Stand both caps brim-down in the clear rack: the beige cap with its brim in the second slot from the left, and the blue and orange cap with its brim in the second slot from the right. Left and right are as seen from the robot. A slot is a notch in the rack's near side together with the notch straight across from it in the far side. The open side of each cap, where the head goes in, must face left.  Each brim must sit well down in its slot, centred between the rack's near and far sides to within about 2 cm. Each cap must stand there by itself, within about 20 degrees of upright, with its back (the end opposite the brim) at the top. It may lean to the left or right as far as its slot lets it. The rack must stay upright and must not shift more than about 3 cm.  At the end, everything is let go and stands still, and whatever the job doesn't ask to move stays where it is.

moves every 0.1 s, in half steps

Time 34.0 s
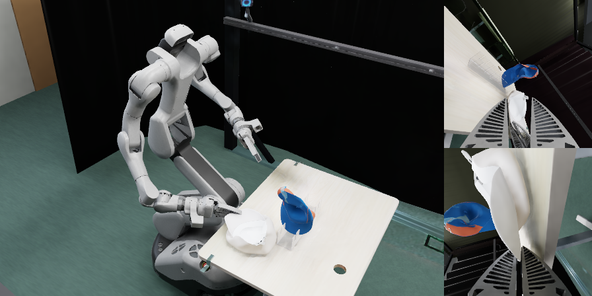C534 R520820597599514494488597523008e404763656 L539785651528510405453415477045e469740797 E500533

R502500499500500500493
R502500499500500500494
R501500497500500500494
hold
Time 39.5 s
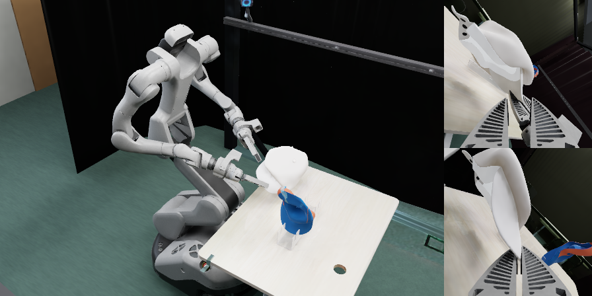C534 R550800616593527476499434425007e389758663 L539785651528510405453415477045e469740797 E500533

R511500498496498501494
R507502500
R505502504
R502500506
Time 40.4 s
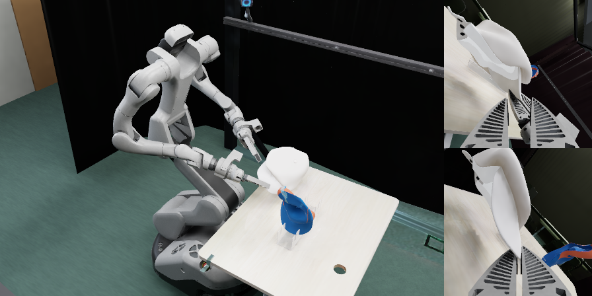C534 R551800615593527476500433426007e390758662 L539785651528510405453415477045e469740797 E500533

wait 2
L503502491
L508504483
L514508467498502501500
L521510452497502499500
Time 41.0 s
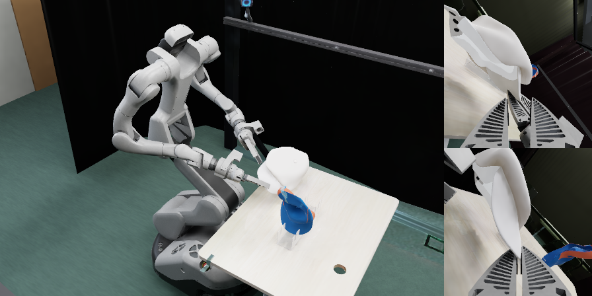C534 R551800616593527476500433426007e390758662 L541786646527509404453414479045e471744794 E500533

L524508447
L523506453499500498500
L516504467
L513506472
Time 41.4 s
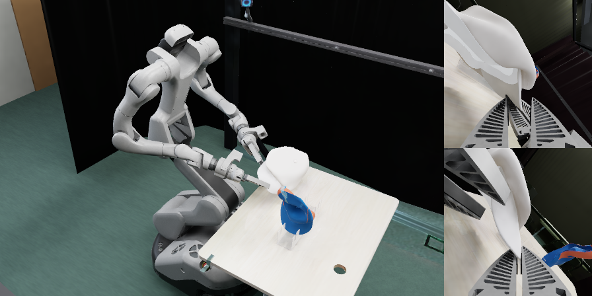C534 R551800616593527476500433426007e390758662 L544786638527508404452414480045e476749788 E500533

L511506473
L510506476
L507506486
L504506488
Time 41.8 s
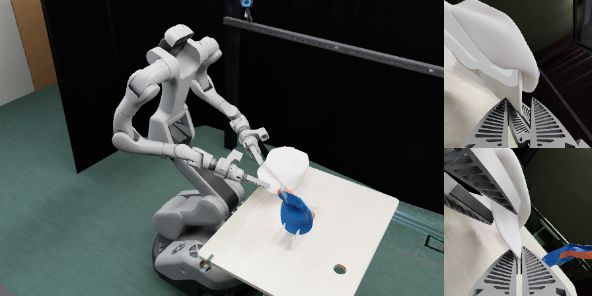C534 R551800616593527476500433426007e390758662 L546786634527508404452414480045e477752785 E500533

L504506488
L504506488
L504506488
L502506489
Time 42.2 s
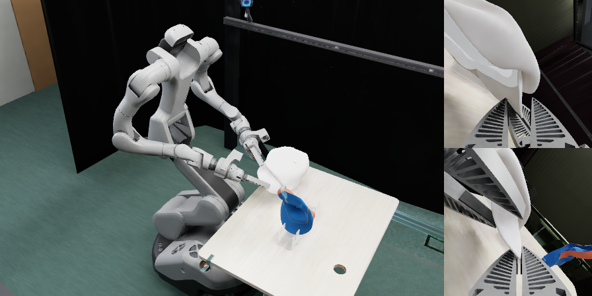C534 R551800616593527476500433426007e390758662 L546786632527508404452414480045e478753783 E500533

L503506491
L503506491
L501506494
L501506497
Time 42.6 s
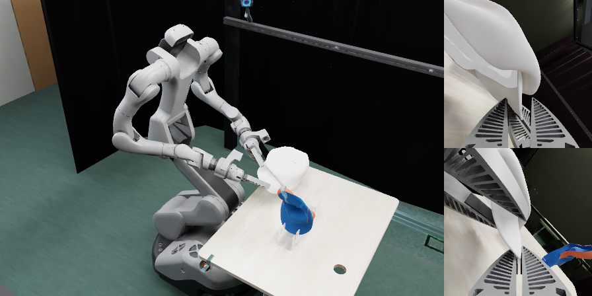C534 R551800616593527476500433426007e390758662 L547787631527508404452415480045e479754782 E500533

L499506498
L499506498
L499506498
L499506498
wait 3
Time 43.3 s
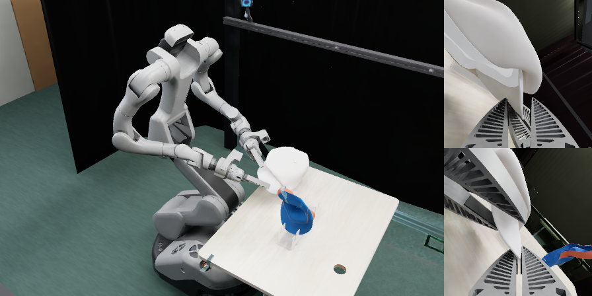C534 R551800616593527476500433426007e390758662 L547787631527508404452415479045e479754782 E500533

L500500500497500499460
L500500500497500499460
L503496501500500500477
L507500503500498500493
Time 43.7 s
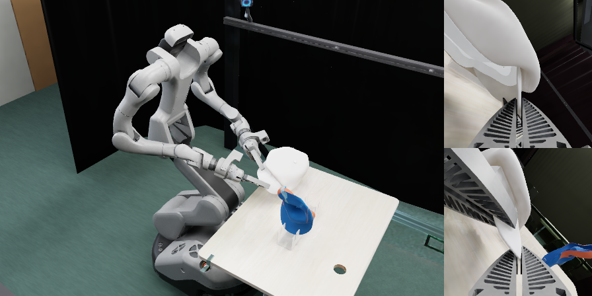C534 R551801616593527476500433426007e390758662 L545787630526507404452414481008e479754782 E500533

L507500503500498500493
L508500504500500500493
L508500504
L507500503
L507500503
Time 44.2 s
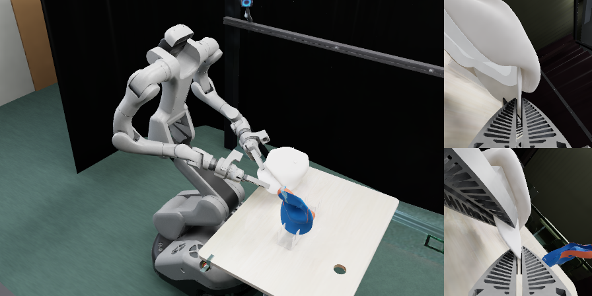C534 R551801616593527476500433426007e390758662 L545787630526507404453414481008e479754782 E500533

L508500504
L508500504
L507500503
L507500503
L508500504
R502498499497500499522 L508500504
R500498500497500499522 L508500504
R500498500500500500517 L507500503
hold
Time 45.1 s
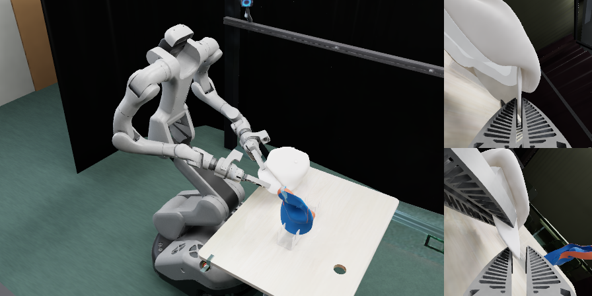C534 R551800616593527476500432426028e390758662 L546787631526508404453414480008e479754782 E500533

hold
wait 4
R489498502
R479494505
R454490500503502501500
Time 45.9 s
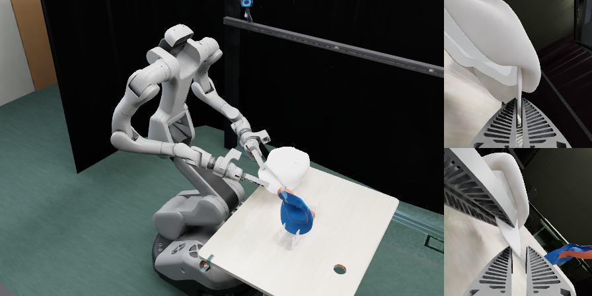C534 R548799616593527476500433426028e387757663 L546787631526508404453414480008e479754782 E500533

R439486496507502500500
R435486483512502499500
R438486472514502500500
R451488478512502499500
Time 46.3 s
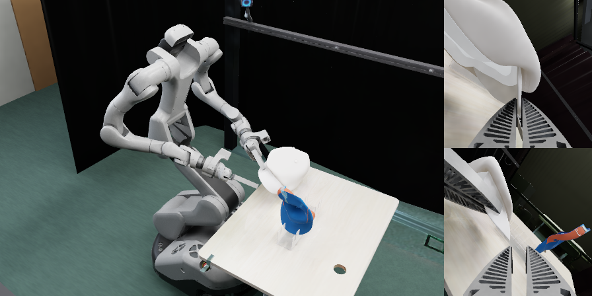C534 R536796611593529476498439421028e378752663 L546787631526507404453414480008e479754782 E500533

R459490472514502500500 L502500499502500496493
R460490455519502499500 L505502497503500493493
R460486448519502499500 L507502496503500493493
R461488449519502499500 L513502491504502488493
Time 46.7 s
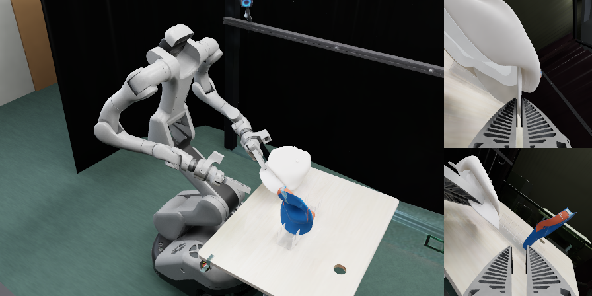C534 R528794601592532478496450413028e374749661 L548788630527508404449417479008e481754782 E500533

R462488448519504499500 L518504488506504484493
R462488448519504499500 L520500487505504482493
R461488447519504499500 L520500484507504478493
R457492444519504499500 L525502483508504476493
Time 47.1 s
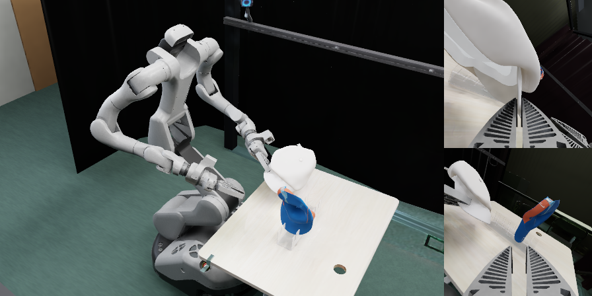C534 R521792591592534480494461408028e373749659 L552788628526509404439424477008e485755780 E500533

R457494444520506501500 L528502481508504476493
R459496443520506501500 L528502481508504476493
R458496442520506501500 L528500481508504476493
R460494440520506501500 L529500483508504476493
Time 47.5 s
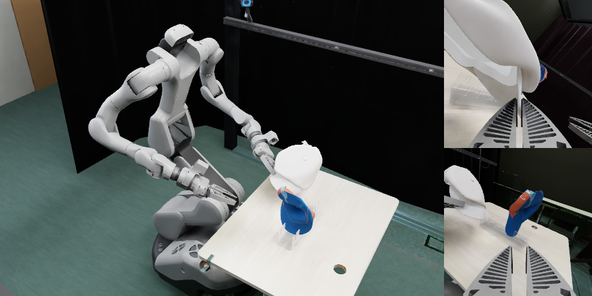C534 R511789578591537482490477403028e373749655 L559789624525510404425439474008e493756777 E500533

R461494439519504499500 L529500483509504474493
R460492438519504499500 L528500481509504474493
R460492438520506501500 L528500481509504477493
R461492439520506501500 L535502481510504472493
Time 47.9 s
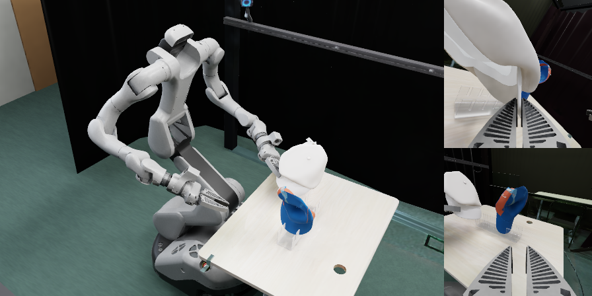C534 R503787567591539485487491401028e374750648 L565790621524512404415454473008e500756774 E500533

R461492439519504499500 L539504479512506468493
R474496458512504499500 L528500484507504478493
R485498471507502500500 L529498483508504476493
R486496476508502502500 L535504476510506469493
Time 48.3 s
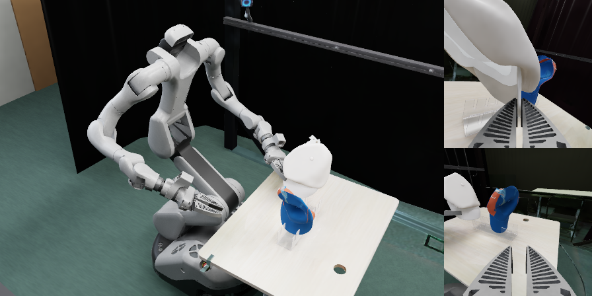C534 R499786560591540486486499401028e375751643 L571791618524514404409470473008e506756771 E500533

R489496481 L544502475511506463493
R496498493 L545500474511506463493
L544500475512506465493
L542502476512506468493
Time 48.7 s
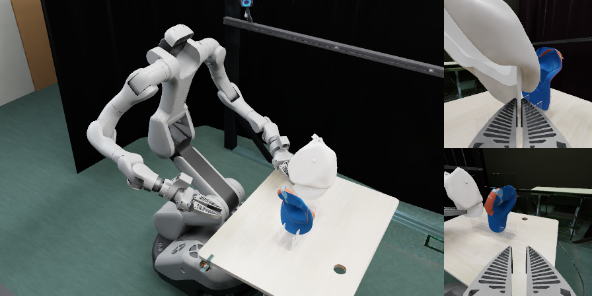C534 R498786558590541487485501401028e376750641 L580792613524517404403499476008e516755766 E500533

L526500485506504481493
L519504489503502486493
L515514490504502485493
L509508492503502491493
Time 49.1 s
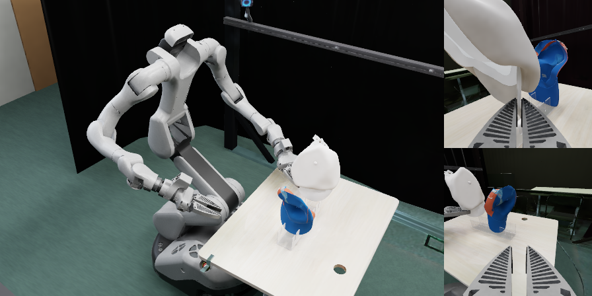C534 R497786558590541486485501401028e376750641 L585793611524518405403510477008e520754762 E500533

L503508493
L499516496501500497493
L497518495
L498510497
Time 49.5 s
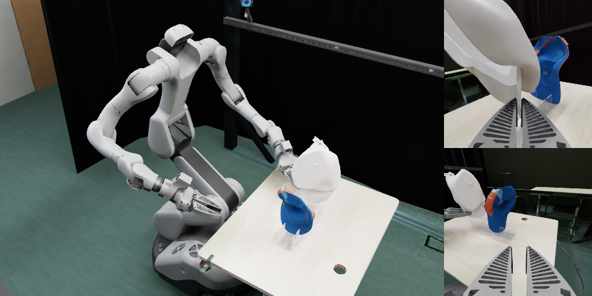C534 R497786558590541486485501401028e376750641 L585796610525518405403512477008e520754761 E500533

L498508497
L496508498
L495510496
L495512496
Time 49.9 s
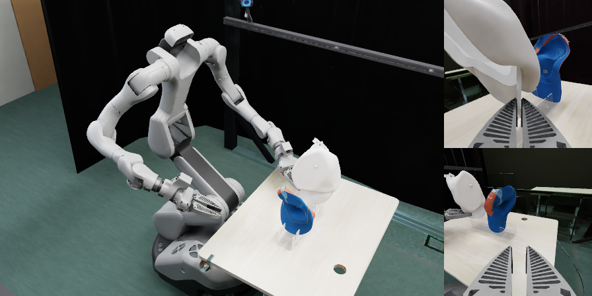C534 R497786558590541486485501401028e376750641 L585798610525518405403512477008e521754760 E500533

L495510496
L495508496
L493504497
L493502497
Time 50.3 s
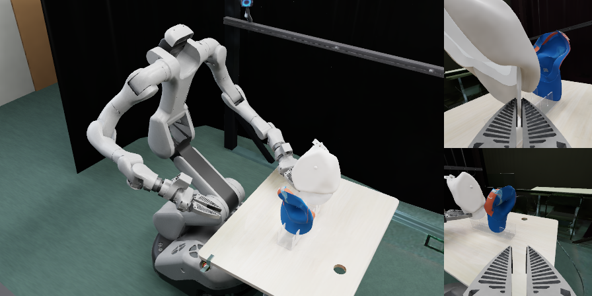C534 R497786558590541486485501401028e376750641 L585799610525518405403512477008e521755760 E500533

L493502497
L493502497
L493502497
L496502498
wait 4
L497500499
hold
L497502499
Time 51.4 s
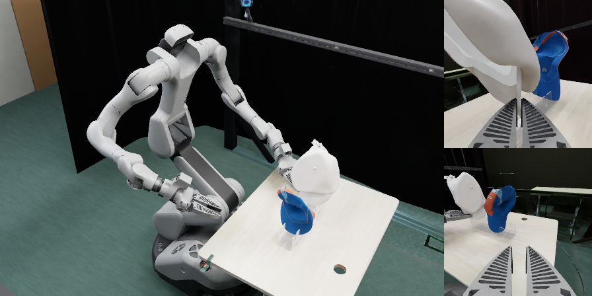C534 R497786558590541486485501401028e376750641 L585799610525518405403512477008e520755759 E500533

L497504499
L498508501497498499493
L498510501
L500512500
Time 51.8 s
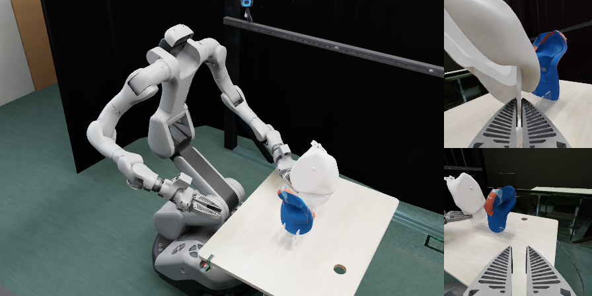C534 R497786558590541486485501401028e376750641 L584800610525516405403512477008e520755759 E500533

L501512502
L504510502
L503510501
L502510499
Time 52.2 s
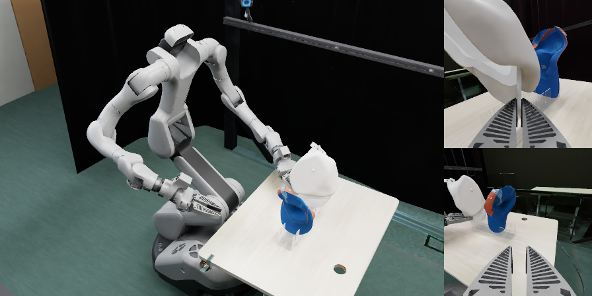C534 R497786558590541486485501401028e376750641 L584803610525517405404512477008e520756758 E500533

L502510499
L503506501
L501508502
L500510500
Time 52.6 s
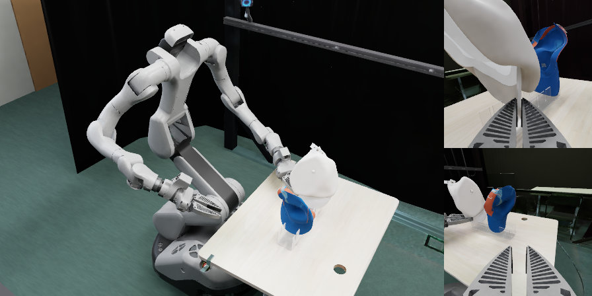C534 R497786558590541486485501401028e376750641 L584805610525516405404512476008e520756757 E500533

L500512500
L502508499
L502508499
L500508500
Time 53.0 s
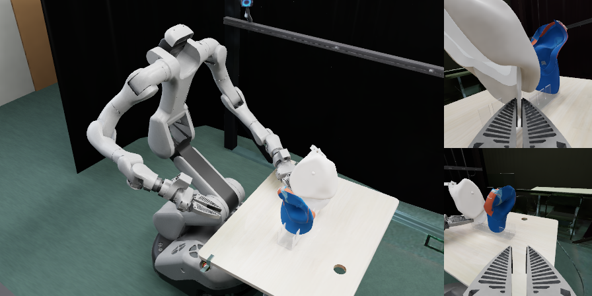C534 R497786558590541486485501401028e376750641 L584807610525517405404512476008e520756755 E500533

L500510500
L500510500
L502508499
L502508499
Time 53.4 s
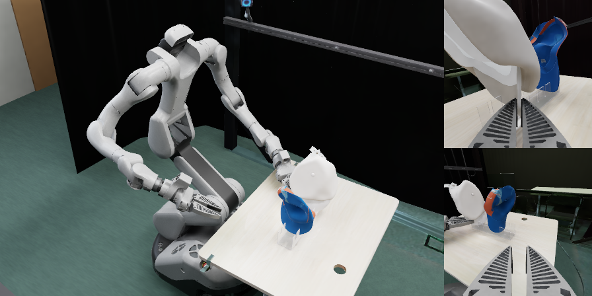C534 R497786558590541486485501401028e376750641 L584809610525517405404512476008e520756754 E500533

L500510500
L500508500
L500508500
L502510499
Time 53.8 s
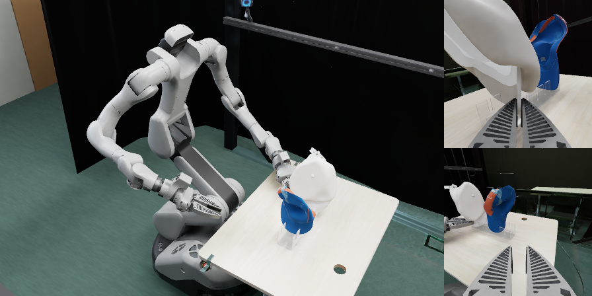C534 R497786558590541486485501401028e376750641 L584811610525517405404512476008e520756753 E500533

L500510500
L500506500
L500508500
L500508500
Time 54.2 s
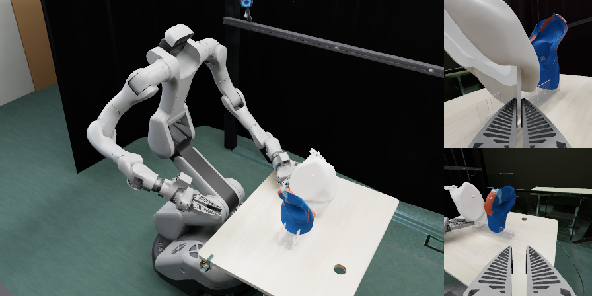C534 R497786558590541486485501401028e376750641 L584811610526516405404512476008e521756752 E500533

L500506500
L499506503
L499506503
L498506501
L500506500
L500506500
L499506503
L500500500
hold
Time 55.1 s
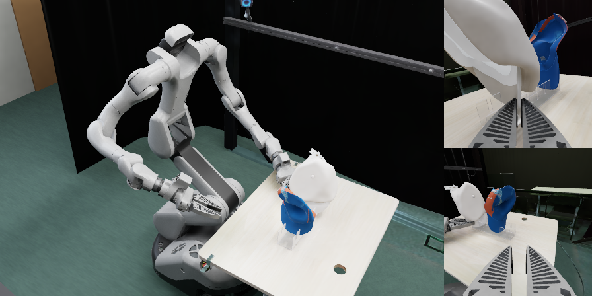C534 R497786558590541486485501401028e376750641 L584811610525516405404512476008e521756752 E500533

hold
hold
L499502503500500500519
L501502502500500500519
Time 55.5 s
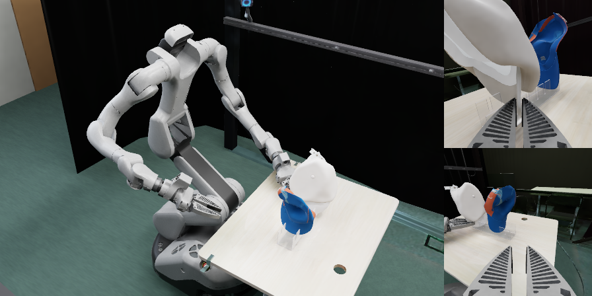C534 R497786558590541486485501401028e376750641 L584811610525516405404512477017e521756752 E500533

L501500502499500498516
hold
L501494497
L501494497
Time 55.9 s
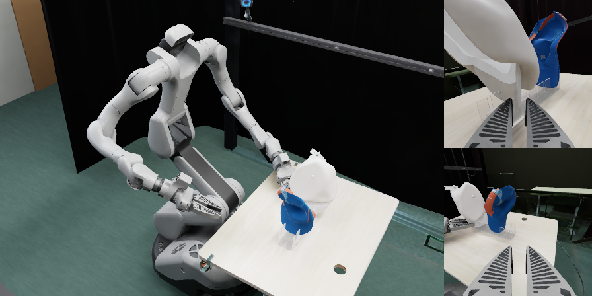C534 R497786558590541486485501401028e376750641 L584812610525516405404513476026e521756752 E500533

L499496498
L499496498
hold
L499498506
L498498511
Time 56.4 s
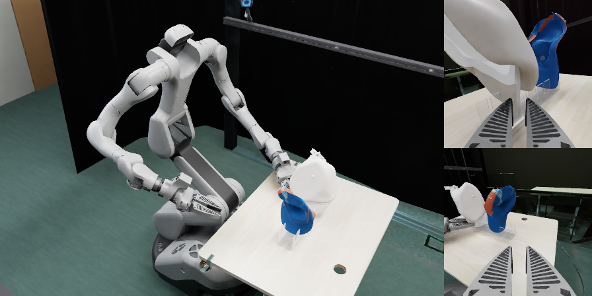C534 R497786558590541486485501401028e376750641 L584811610525516405404513477026e520756753 E500533

L494494526
L491490540
L487488555
L484486562
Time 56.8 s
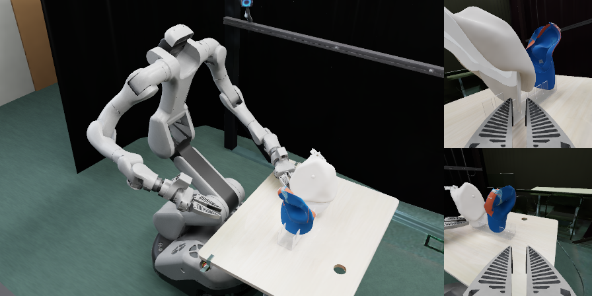C534 R497786558590541486485501401028e376750641 L582808616525515404404513476026e518756759 E500533

L486490551
L487494541
L489490534
L491492530
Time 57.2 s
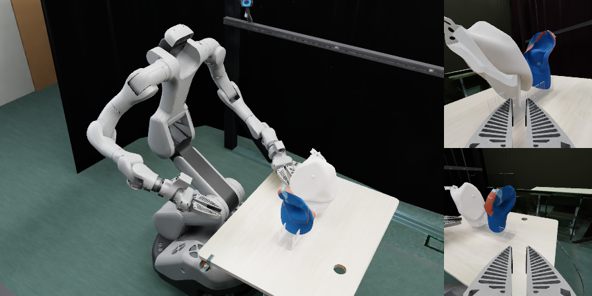C534 R497786558590541486485501401028e376750641 L580804625525515404404513477026e515754769 E500533

L494494526
L496496522
L497498517
L497498514
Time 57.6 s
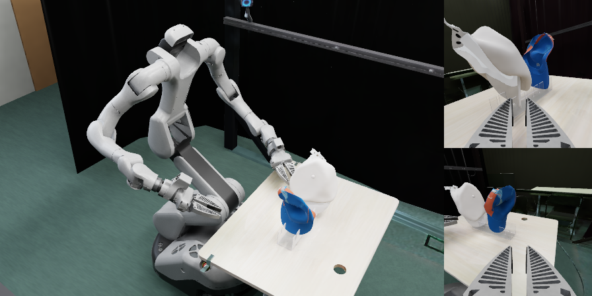C534 R497786558590541486485501401028e376750641 L579803628525515404404513477026e514753773 E500533

L499498513
L499498513
L499498513
L499498513
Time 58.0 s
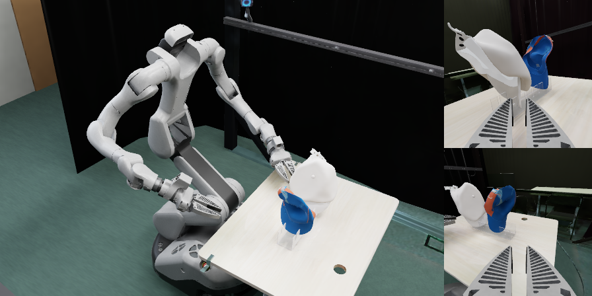C534 R497786558590541486485501401028e376750641 L578802630525515404404513477026e513752774 E500533

L500500510
L501502504
hold
hold
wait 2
